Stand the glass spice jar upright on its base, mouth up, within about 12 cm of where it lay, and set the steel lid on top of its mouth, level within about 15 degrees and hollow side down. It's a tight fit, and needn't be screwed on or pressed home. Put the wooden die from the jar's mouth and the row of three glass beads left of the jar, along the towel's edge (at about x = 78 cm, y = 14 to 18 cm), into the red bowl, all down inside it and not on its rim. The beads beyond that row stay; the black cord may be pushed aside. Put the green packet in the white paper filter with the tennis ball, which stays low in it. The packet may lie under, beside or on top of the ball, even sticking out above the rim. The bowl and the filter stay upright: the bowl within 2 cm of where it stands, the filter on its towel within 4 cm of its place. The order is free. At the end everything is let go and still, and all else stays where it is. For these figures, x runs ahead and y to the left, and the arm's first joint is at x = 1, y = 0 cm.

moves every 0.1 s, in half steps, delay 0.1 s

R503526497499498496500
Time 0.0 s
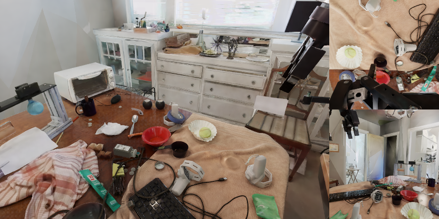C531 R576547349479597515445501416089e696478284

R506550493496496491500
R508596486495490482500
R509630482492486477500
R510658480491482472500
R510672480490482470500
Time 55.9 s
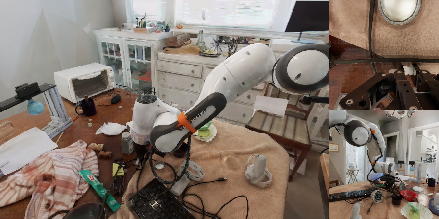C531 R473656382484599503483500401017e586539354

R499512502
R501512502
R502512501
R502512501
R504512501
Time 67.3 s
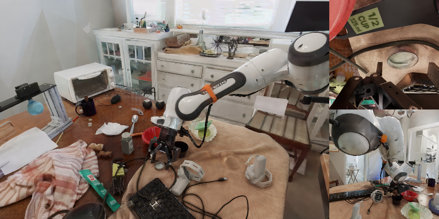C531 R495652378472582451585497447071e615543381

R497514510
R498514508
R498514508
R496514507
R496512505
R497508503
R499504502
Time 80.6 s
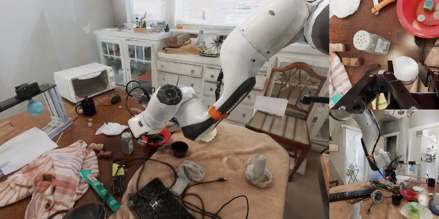C531 R476628395467582546590542491042e587510341

R457484498563502518490
R457494496556500516490
R459508492546500513490
R467526491527496508490
R478536491514496502490
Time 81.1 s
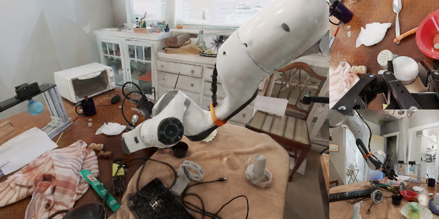C531 R472619397462557573585552504042e581511323

R485538494504494499490
R490538493501494498490
R493538488501494498490
R492540483499494498490
R494538484
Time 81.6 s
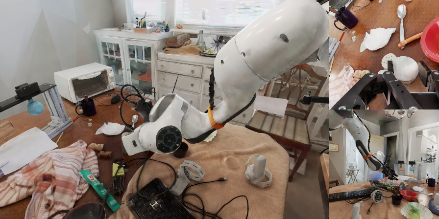C531 R470619398461553576585553507042e579514320

R494530484
R493516488
R494504492
R497498497
R500496500
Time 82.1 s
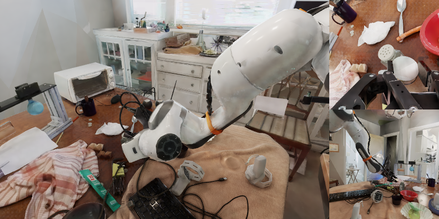C531 R469624396460553575585552508042e578517320

R503498503
R505498504
R506498502
R504498499
R503496497
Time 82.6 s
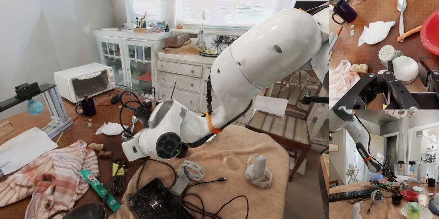C531 R469624396460553575585552508042e578517321

R503496497
R502496499
R504496499
R504496499
R504498499
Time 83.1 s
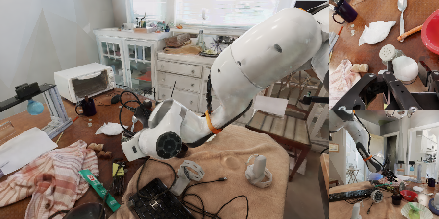C531 R469624396460554574585552508042e578517321

R506500500
R506502500
R506502500
hold
hold
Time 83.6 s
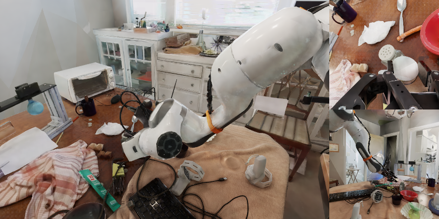C531 R469624396460554574585552508042e578516321

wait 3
R490500520
R481502538
R470502562
R456506579
R449518581
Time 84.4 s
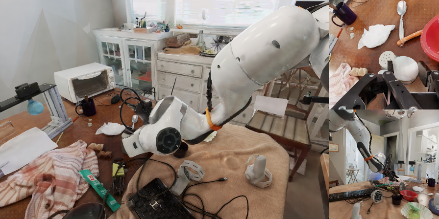C531 R469622401461554575585551508042e578517323

R445530574499498502490
R451534548
R455542525
R459546505
R464540496
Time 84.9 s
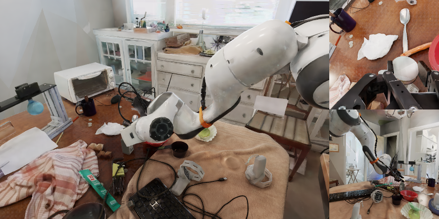C531 R465623412462553575586551507042e578524331

R470532495
R475522499
R479518502
R483516501
R483514501
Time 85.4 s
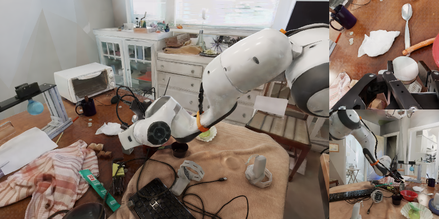C531 R463626412461553575585551508042e577528332

R480510496
R477502493
R475498493
R476494491502498499490
R481496494507492490490
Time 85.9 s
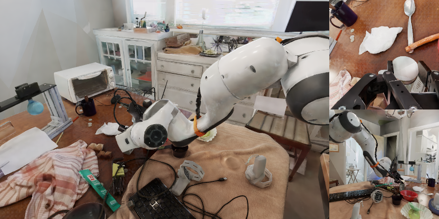C531 R460628411460554574585552508042e577532332

R486496498512486481490
R490498499519482472490
R492498500520480466490
R492498498523478465490
R492498498521478462490
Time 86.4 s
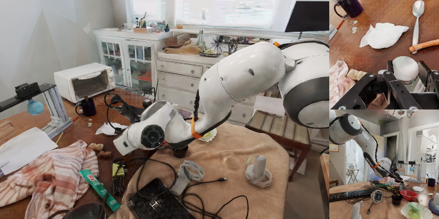C531 R457629410459554574590538522042e577535333

R492500498521476462490
R492500498521476462490
R495502496521476464490
R497504497521478464490
R501506496517484471490
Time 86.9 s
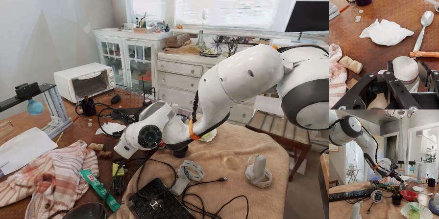C531 R455629410459553574590513541042e577537334

R507506498512488479490
R506504500508494488490
R506502500506498493490
R507502498504500495490
R507502498
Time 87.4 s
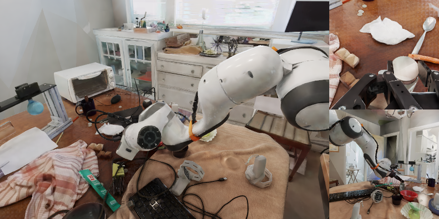C531 R455629410459553574588502547042e577538334

R507502498
R507502498
R505502497
R505502497
R505502497
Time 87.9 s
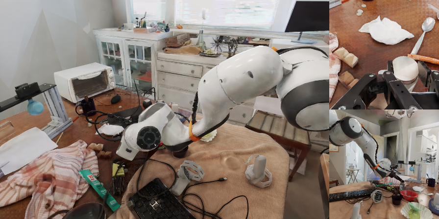C531 R455629410460553575588500547042e577538334

R503502497
R503500497
hold
hold
hold
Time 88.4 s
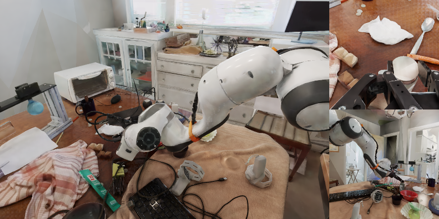C531 R455629410460553575588500547042e577538334

hold
hold
hold
R502500499500500500518
R502500499500500500518
R502500499500500500518
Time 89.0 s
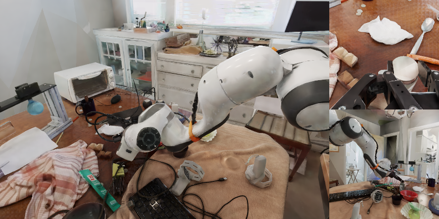C531 R456630410460553575588499547045e577538334

R500496500499500502512
R495488503
R494484505
R494486505
R496490505
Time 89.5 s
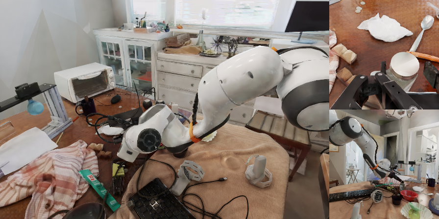C531 R456630409461554575588499547060e577537334

R499496504
hold
hold
hold
R507492483
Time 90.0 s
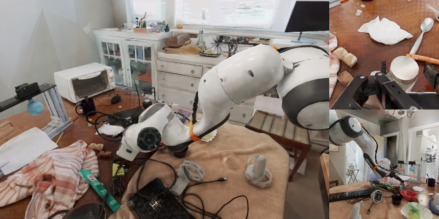C531 R456629410460553575588500547060e577537334

R514480467
R527468443
R538458428
R551458411
R563460404
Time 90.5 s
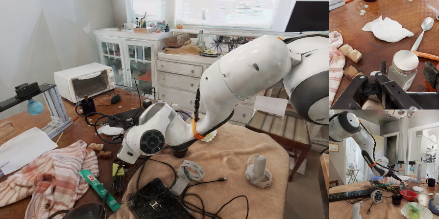C531 R457626403459552575588501548060e576530329

R564466415
R560470430
R547478460501506496500
R533484480503506497500
R522490496502504499500
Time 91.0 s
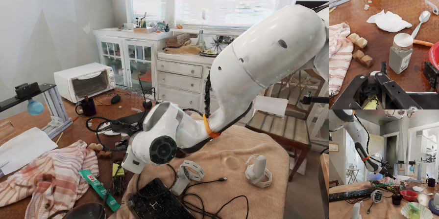C531 R465622389459554573587501549060e578516320

R512492501
R507492504
R502492501
R500492500
R499494498
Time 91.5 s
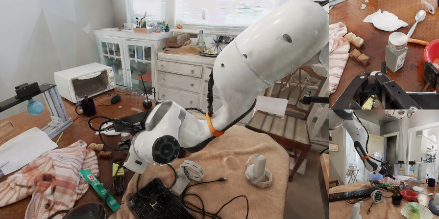C531 R467621389460554574588501548060e579514320

hold
hold
hold
hold
hold
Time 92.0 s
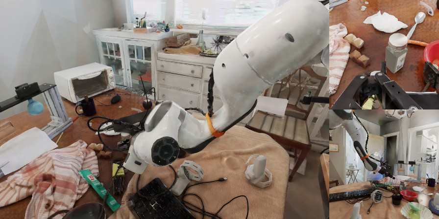C531 R467621388460553575588500547060e579513319

hold
hold
hold
hold
hold
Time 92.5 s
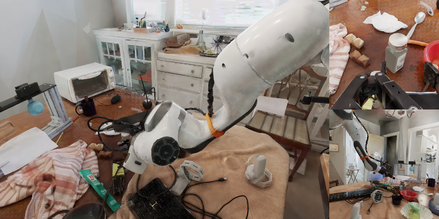C531 R467621388460553575588500547060e579513319

hold
hold
hold
hold
hold
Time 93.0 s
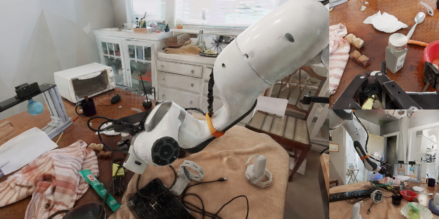C531 R467621388460553575588500547060e579513319

done
